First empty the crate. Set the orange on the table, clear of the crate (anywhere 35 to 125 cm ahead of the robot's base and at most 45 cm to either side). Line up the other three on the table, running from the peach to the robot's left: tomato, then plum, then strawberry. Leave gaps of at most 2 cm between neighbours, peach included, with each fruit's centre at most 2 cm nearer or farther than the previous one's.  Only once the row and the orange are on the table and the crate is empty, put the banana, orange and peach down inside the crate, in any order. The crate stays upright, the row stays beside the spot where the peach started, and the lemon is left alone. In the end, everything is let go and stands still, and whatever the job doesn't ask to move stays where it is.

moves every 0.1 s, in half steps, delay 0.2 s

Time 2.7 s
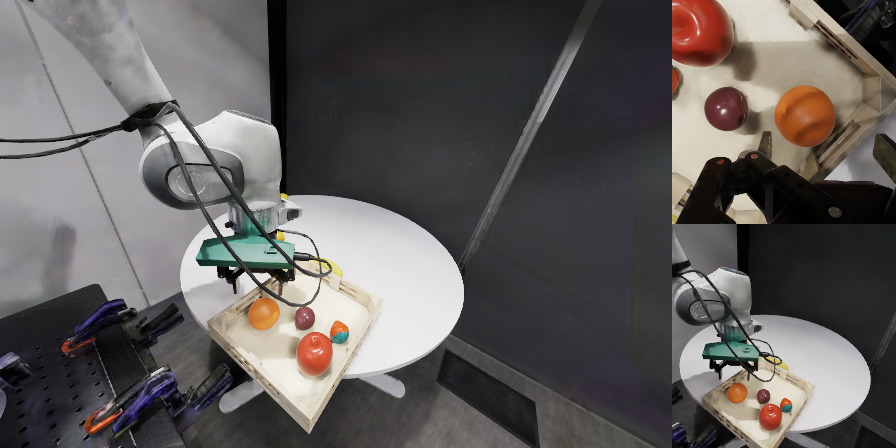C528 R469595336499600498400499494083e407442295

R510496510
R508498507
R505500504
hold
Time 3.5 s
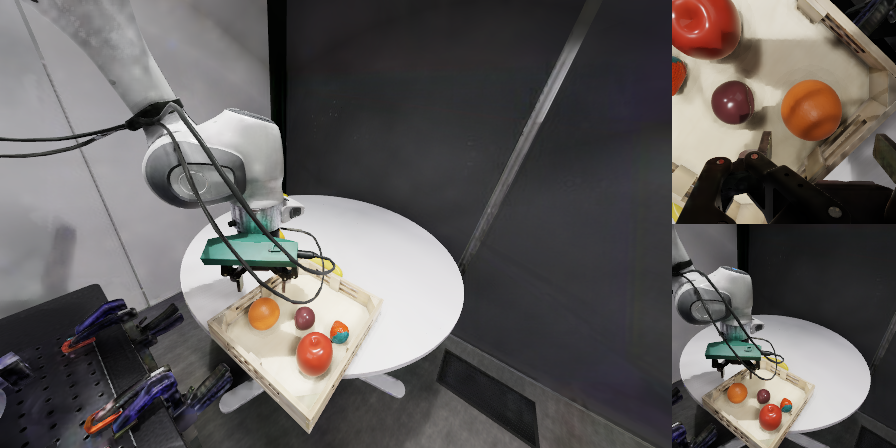C528 R470594337500600500400500493083e408442296

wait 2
R507516502503496498500
R514532505504492495500
R513562500502488496500
R508588497500484497500
R504592495500488500500
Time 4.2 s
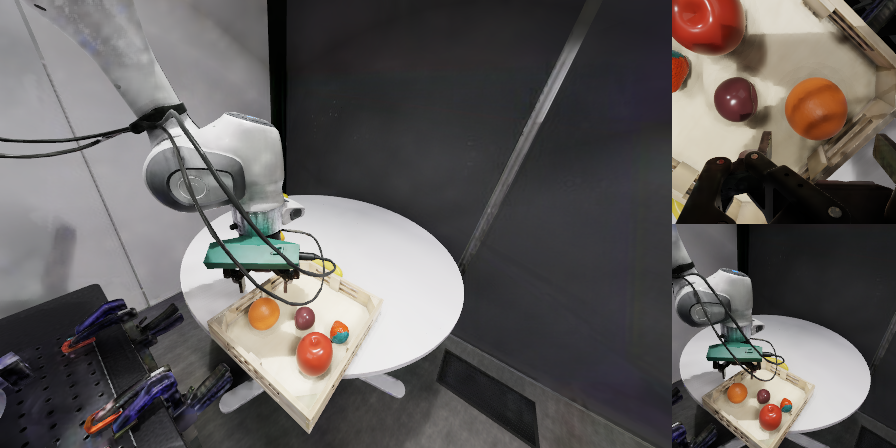C528 R472597338502600502400502491083e410444298

R503588498498492501500
R506568501
R508548504
R501528502498498501500
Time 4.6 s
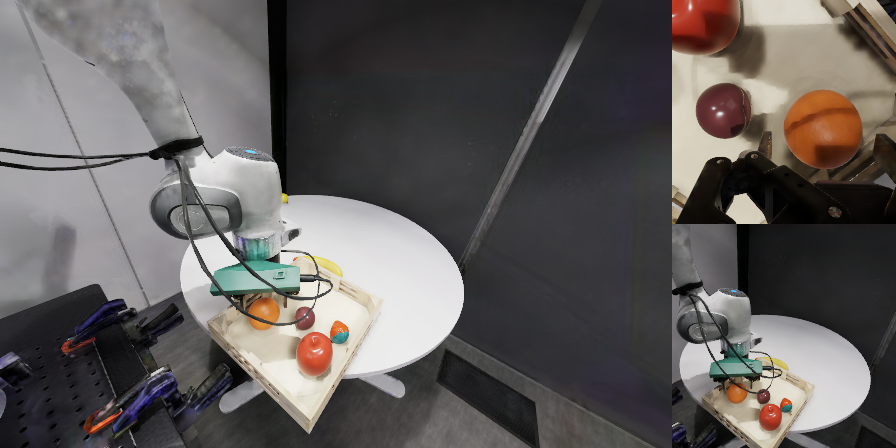C528 R471610337501600502401502486083e417449305

R495516496497498502500
R495506496
R496500498
hold
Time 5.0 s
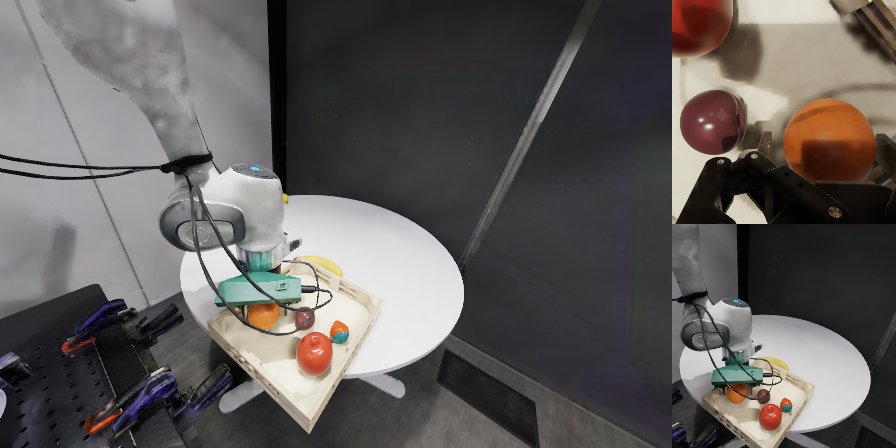C528 R471614337500600501401500485083e421452308

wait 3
R497496500
hold
hold
R499498498
R498498497
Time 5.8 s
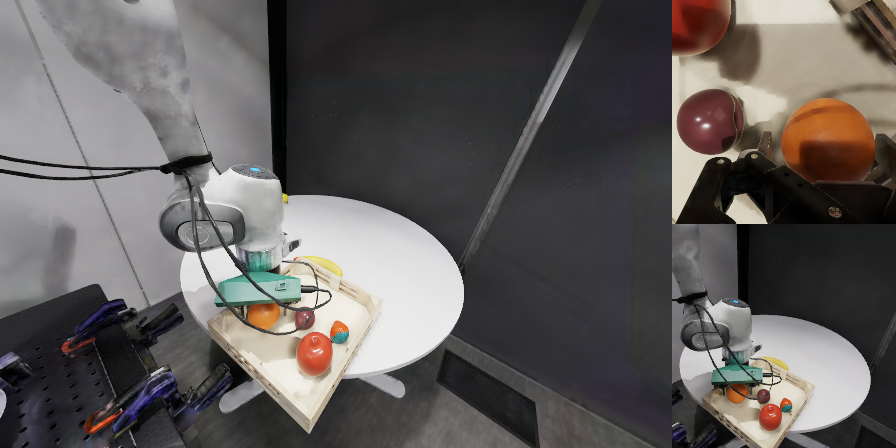C528 R471614337500600501401501485083e421452308

hold
hold
hold
hold
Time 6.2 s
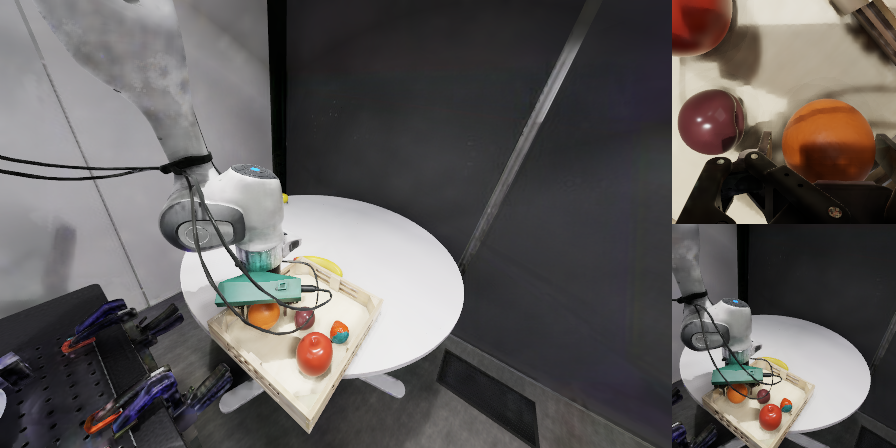C528 R471614337501600500401501485083e421452309

hold
hold
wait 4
R500498500500502500460
R500500500500502500460
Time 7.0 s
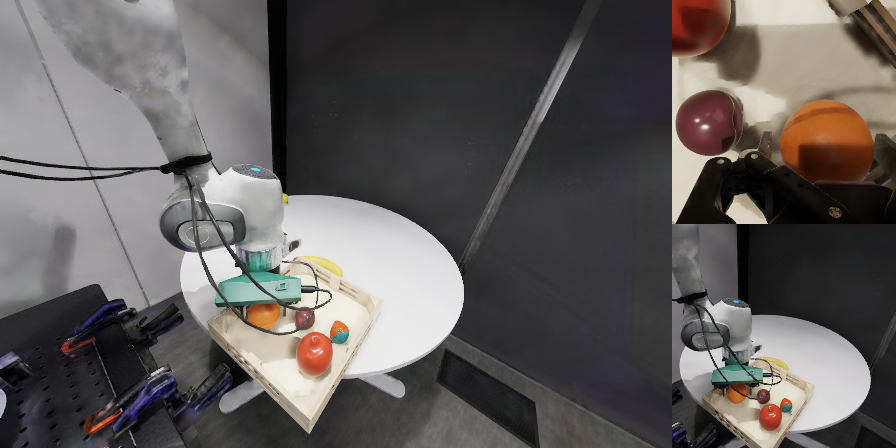C528 R471614337500600500401500484083e421452308

R500500500500500500460
R500502500500500500460
R500504500500500500460
R499506498500500500460
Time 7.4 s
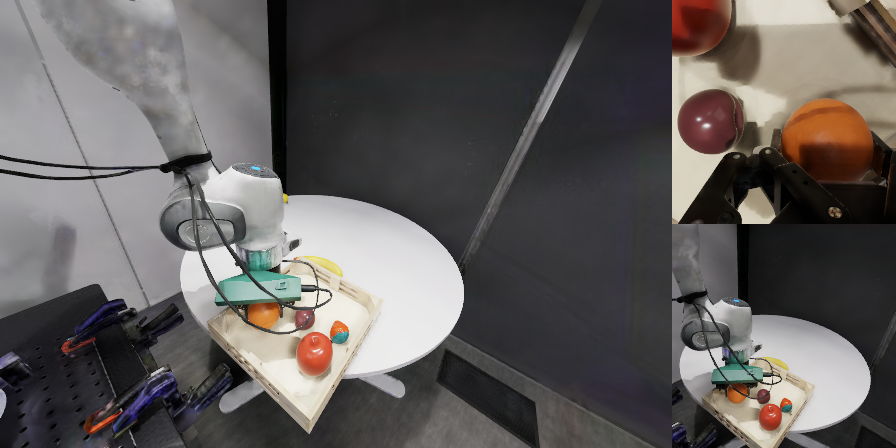C528 R471613337500600500401500485067e421452308

R496488495498500501460
R492470493498500504490
R494428495
R496392498
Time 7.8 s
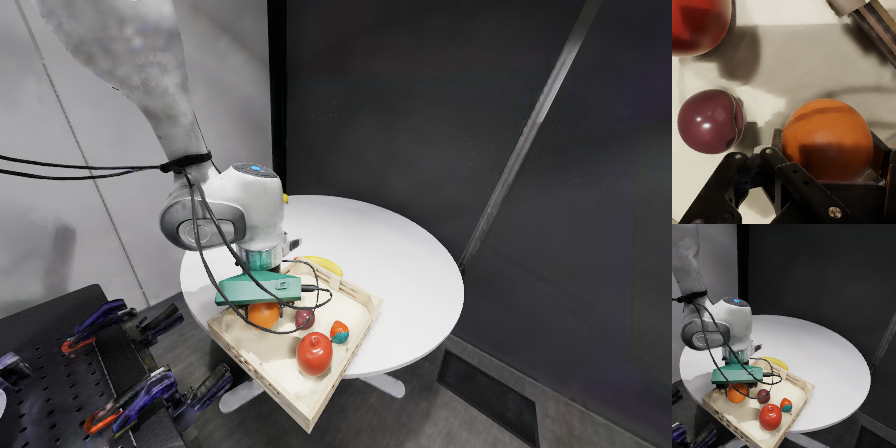C528 R471613336499600499401499485067e419450307

R486376511
R473376521
R450412546503500498490
R433448570505500496490
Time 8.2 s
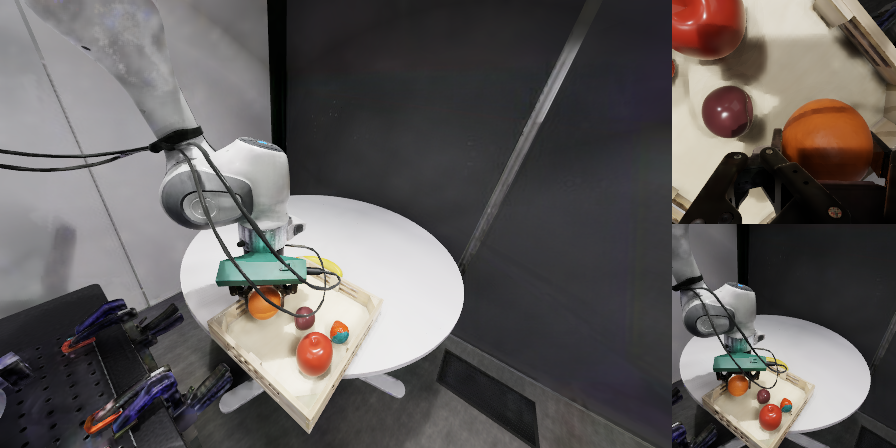C528 R471599337498600498401498485066e412445301

R412498593
R400534610
R400560615
R405576619
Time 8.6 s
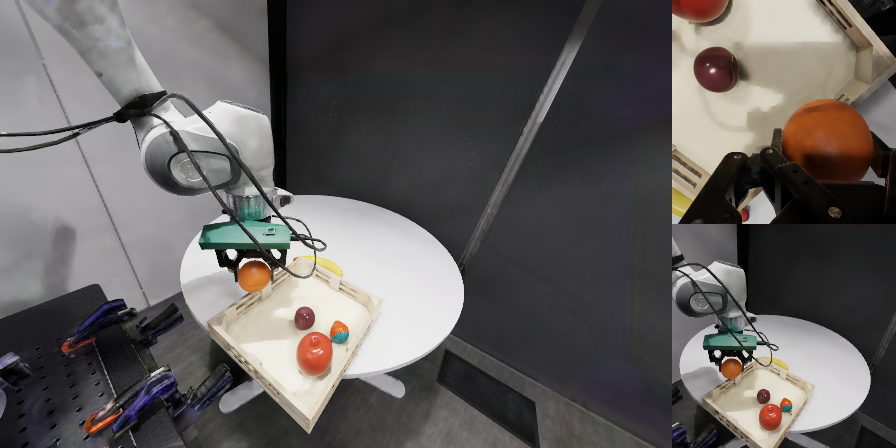C528 R460593348499600499401498485066e404441297

R431588601505502496490
R453594587505502496490
R482590562505504496490
R500582546505504496490
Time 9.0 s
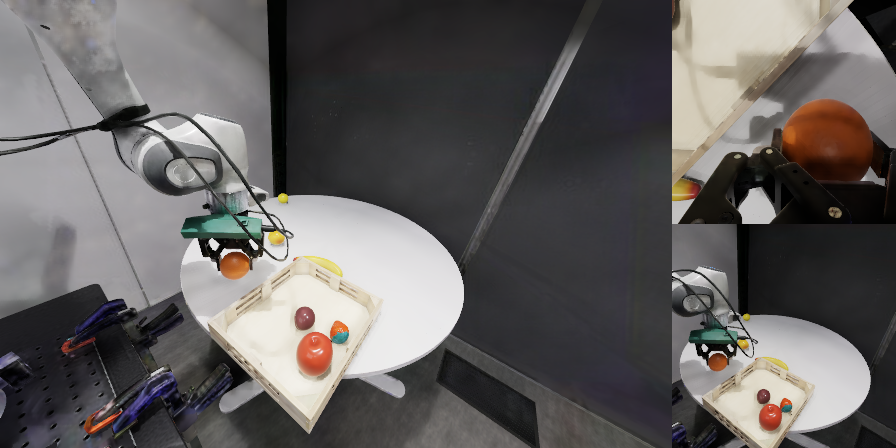C528 R446600360499600499401499483066e404444305

R508570534505504496490
R511558527506502498490
R506546521
R504540515503502500490
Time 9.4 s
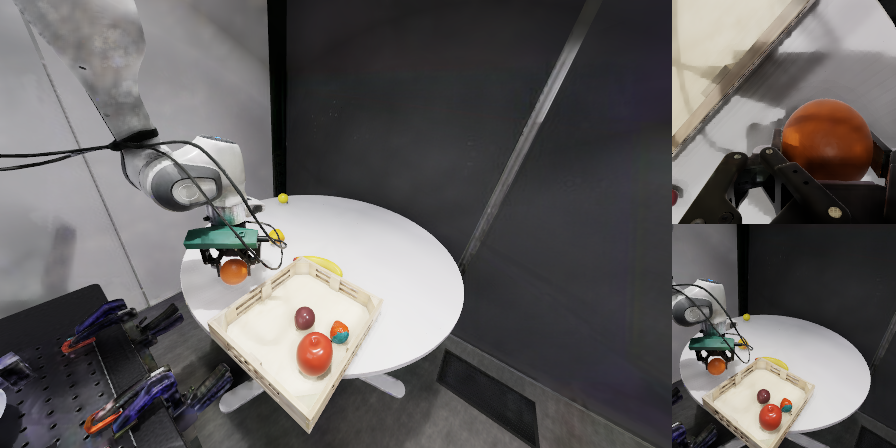C528 R444609364500600499401500484066e407449314

R505530514
R507524515
R508518517
R508516517
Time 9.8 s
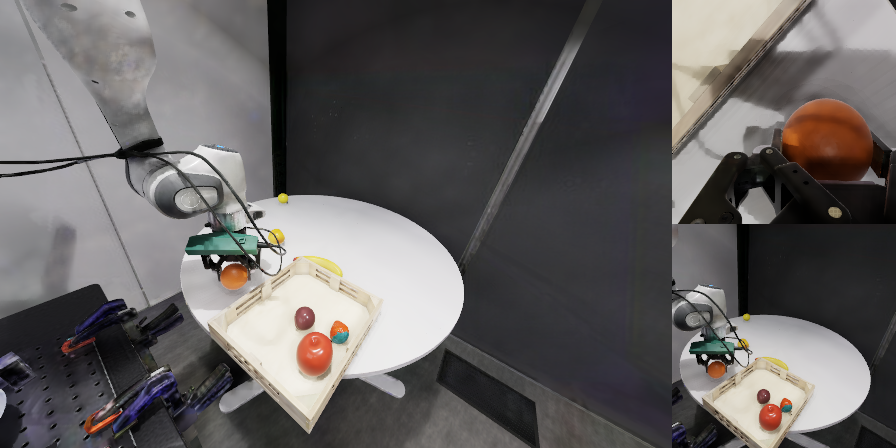C528 R443613364499600498401499484066e408452317

R507516515
R507516515
R505516514
R505512509
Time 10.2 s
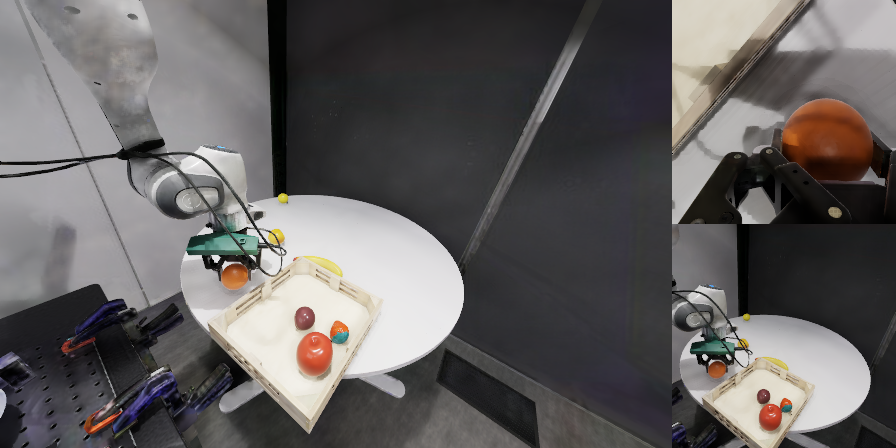C528 R444613365499600498401499485066e408452318

R504508505
R502504503
R501504502
R500504500
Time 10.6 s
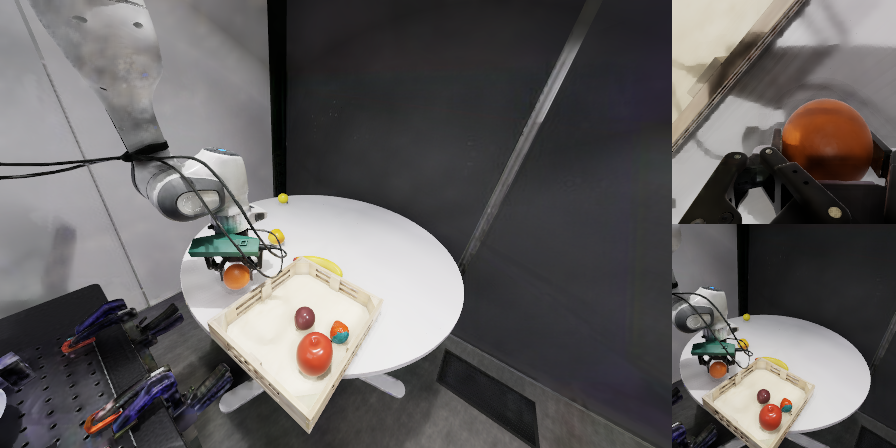C528 R444614366499600500401499486067e409453319

R500504500
R500504500
R500504500500498500517
R500504497500500500517
R500502497500500500517
R499500498500500500513
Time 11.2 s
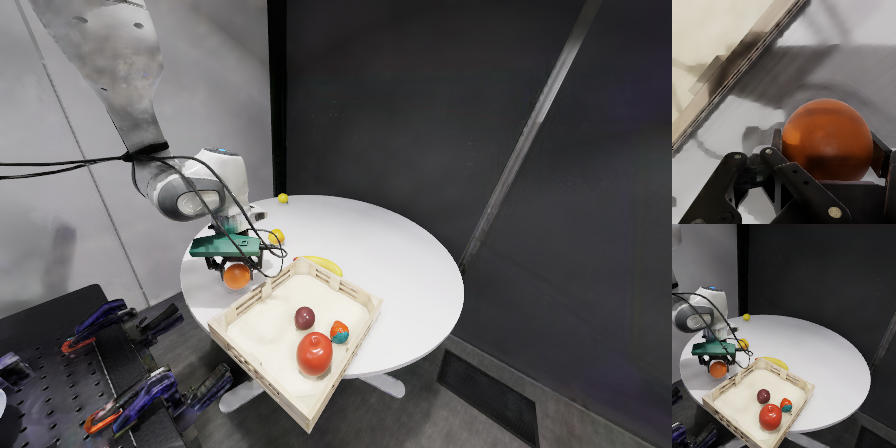C528 R444615366500600500401500485069e409453319

R498480497
R496462495498500501500
R500422490
R503384485
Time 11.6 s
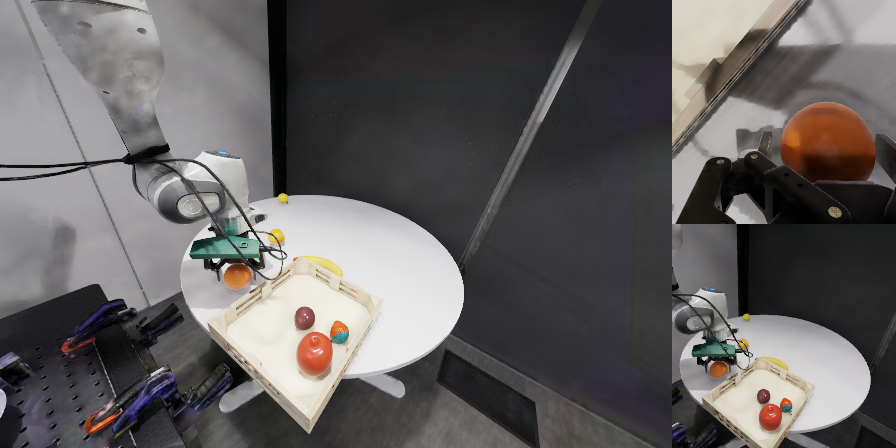C528 R444616366500600500401500485083e410453319

R526364462
R545356437498496501500
R577380400
R599408370498494501500
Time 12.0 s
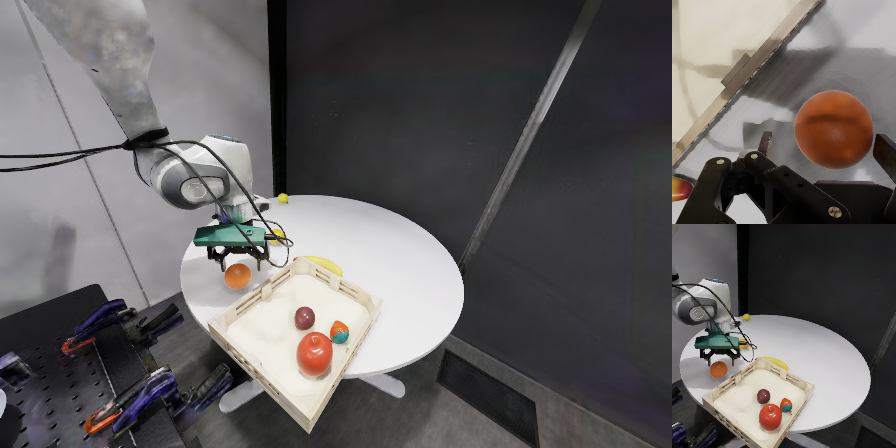C528 R450603366500600501401500485083e407448311

R616438352497492502500
R622458347497490502500
R620470352495490504500
R619474360495490504500
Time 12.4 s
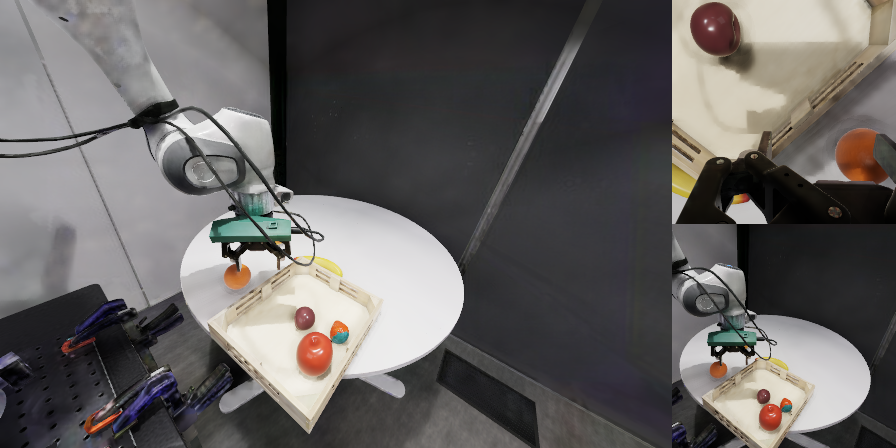C528 R466594352501600502401501484083e407443301

R619482370496490505500
R623490377498490504500
R607514400498492504500
R590536418498494504500
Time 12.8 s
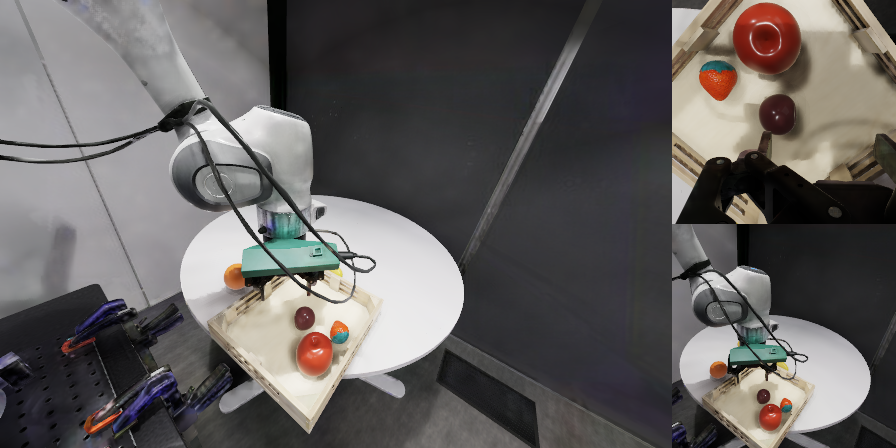C528 R487592330502600501402502479083e413443295

R556548449498496507500
R531550471498498507500
R512534493498498507500
R504516505
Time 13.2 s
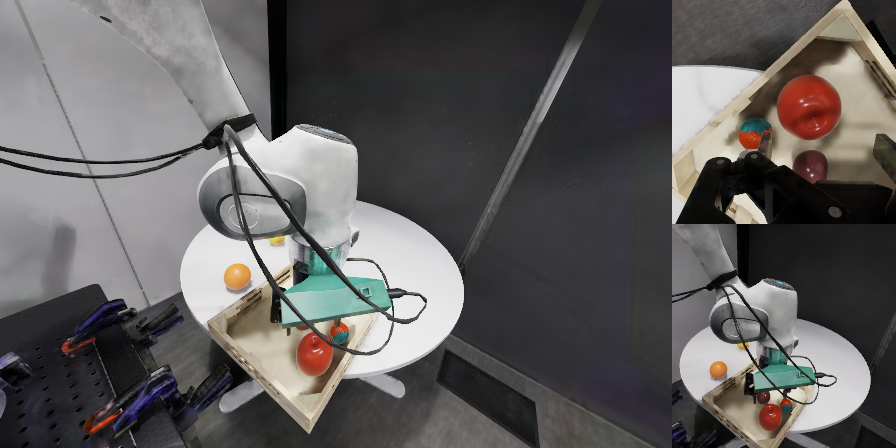C528 R501597315501600501403501477083e421447296

R502500509
R500490507
R498488504
R497488502
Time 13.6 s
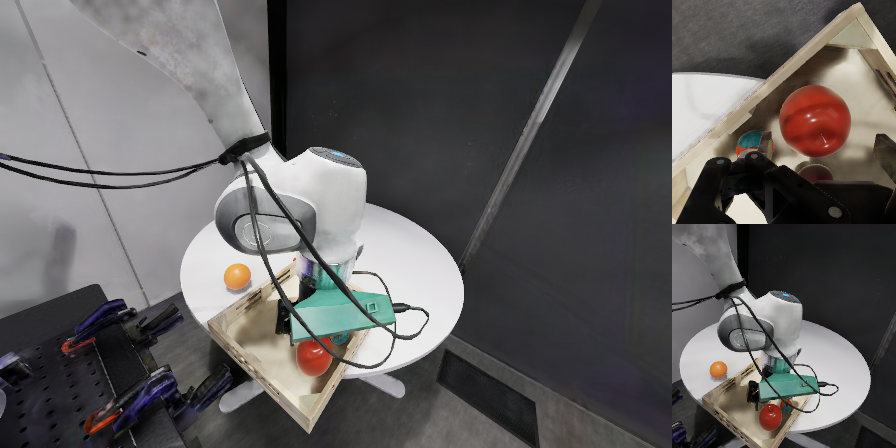C528 R502601316500600500403500476083e425450298

R493490500
R493490500
R490492500
R493492500
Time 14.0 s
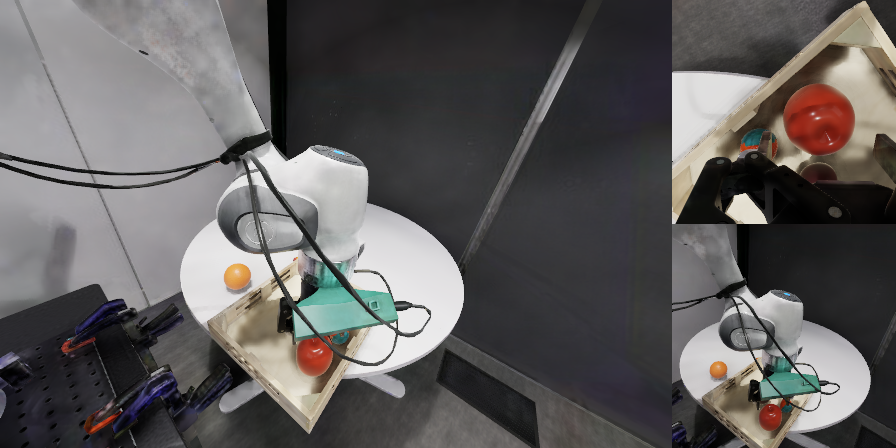C528 R502600316500600500403500476083e425450298

R494494499
R496496498
R496498498
R496500495
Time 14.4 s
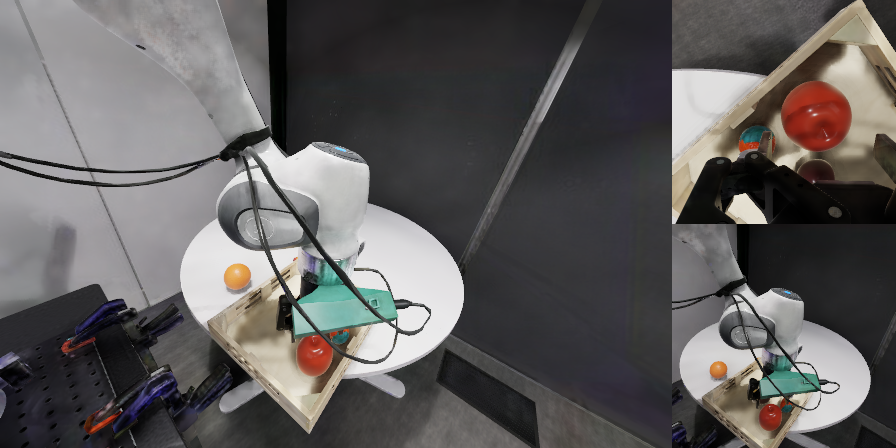C528 R502599317499600500403499476083e424450298

R496502495
R496502495
hold
hold
hold
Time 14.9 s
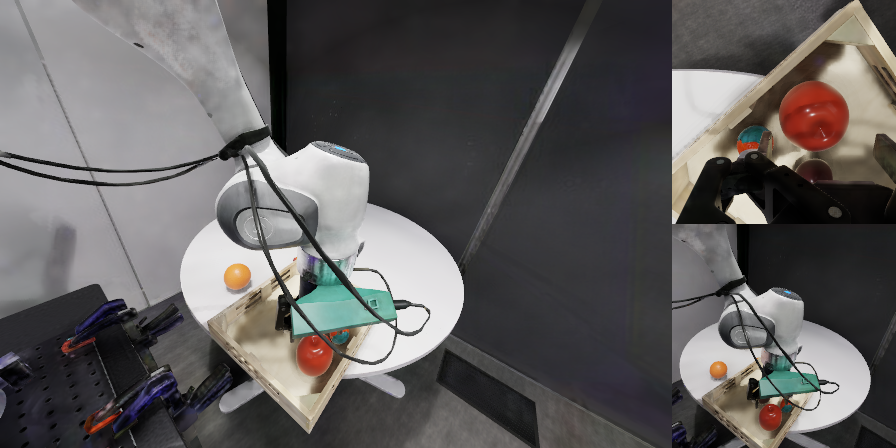C528 R501599316499600500403499476083e424449298

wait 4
R511514501501500494500
R518526501502500493500
R518552501502500493500
R516578501
R514588502
